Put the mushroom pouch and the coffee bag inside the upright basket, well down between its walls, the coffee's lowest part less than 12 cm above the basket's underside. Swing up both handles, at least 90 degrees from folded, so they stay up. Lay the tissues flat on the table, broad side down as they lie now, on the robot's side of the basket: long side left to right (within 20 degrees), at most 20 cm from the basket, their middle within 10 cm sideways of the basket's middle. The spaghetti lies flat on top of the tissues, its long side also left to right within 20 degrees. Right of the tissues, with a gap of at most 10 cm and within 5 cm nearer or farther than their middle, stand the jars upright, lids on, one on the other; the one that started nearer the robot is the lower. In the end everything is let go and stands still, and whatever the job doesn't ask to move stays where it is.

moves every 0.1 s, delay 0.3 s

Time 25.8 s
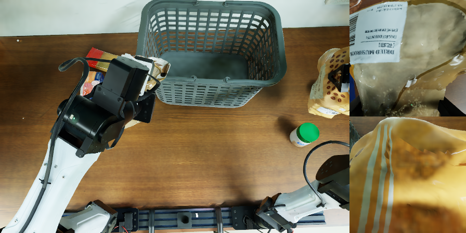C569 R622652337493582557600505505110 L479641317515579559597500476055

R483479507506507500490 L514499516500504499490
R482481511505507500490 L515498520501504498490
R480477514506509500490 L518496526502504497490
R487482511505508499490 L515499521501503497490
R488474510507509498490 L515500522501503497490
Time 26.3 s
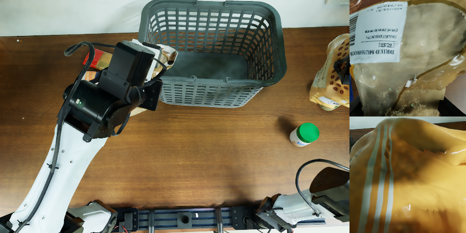C569 R618639337501573568600503496110 L484637324518577561596500472055

R488468511508510497490 L516499525502503497490
R484462513510511496490 L518499530504503496490
R489469511509509496490 L514503523502503497490
R489470510509511496490 L513505523501503498490
R488469511509512496490 L513503526502503497490
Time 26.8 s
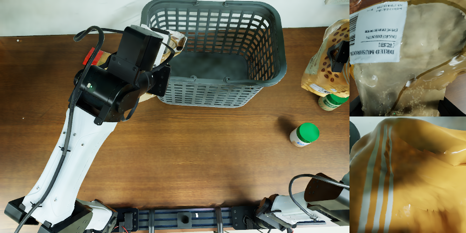C569 R608629341506567574599503489110 L490634334522573565595498470055

R483465514511513496490 L515503532503503497490
R490472511509511496490 L511507524501503498490
R488475511509512497490 L511507525501503498490
R484477514508512497490 L512505527502503497490
R475475518509511497490 L514504532503503497490
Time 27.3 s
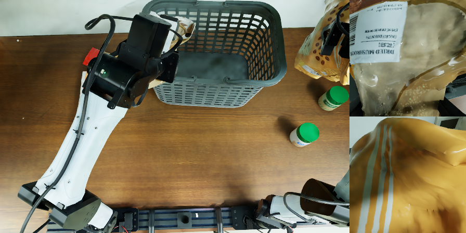C569 R600618344513558581598502483110 L495634342525570567595496469055

R485480515508510497490 L511507524501503498490
R486490518505509498490 L511510525501503498490
R482498521502508498490 L511509527502503497490
R471499526503505498490 L513510532503503496490
R480504523501505499490 L510512524502503497490
